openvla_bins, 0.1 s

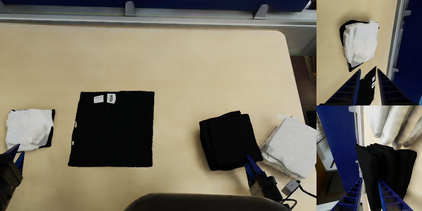R 302 184 801, -18 -79 59, 4 59 81, 33. L -469 151 800, -12 -57 81, -7 -81 -58, 37. Camera 889, 0 -41 -91

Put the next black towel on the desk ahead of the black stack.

128 128 128 128 128 128 80 128 128 128 128 128 128 94
